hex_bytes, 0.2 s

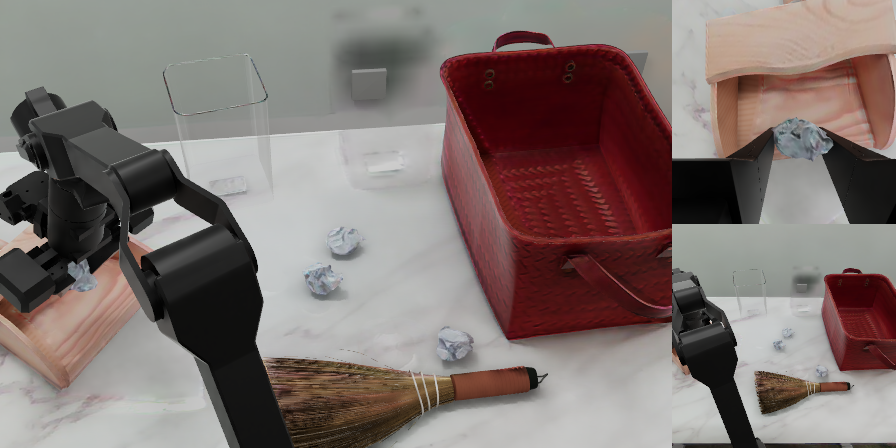R -301 690 668, -28 95 15, 58 4 82, 35. Camera 762, 0 67 74, 100 0 0

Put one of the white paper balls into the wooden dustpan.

85D75482984F80F755AA7
